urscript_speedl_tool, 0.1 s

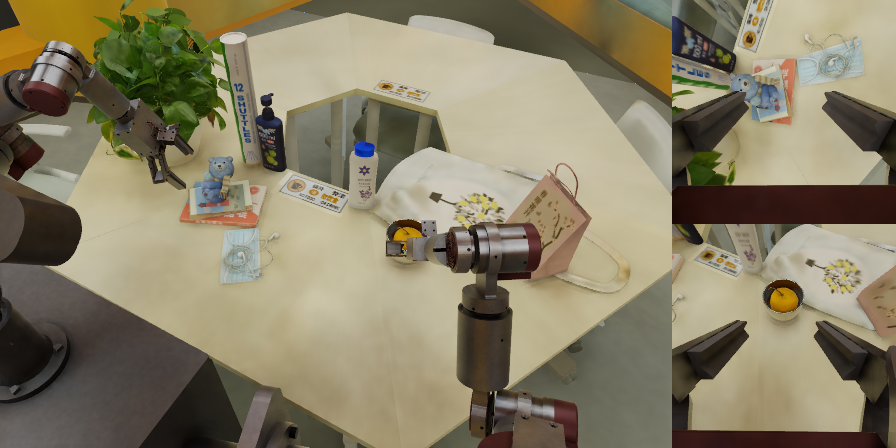R 173 730 618, 3 76 65, 100 -1 -3, 76. L -347 681 815, 32 91 26, -3 28 -96, 82. Camera 897, 0 73 69, 100 0 0

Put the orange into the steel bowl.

halt
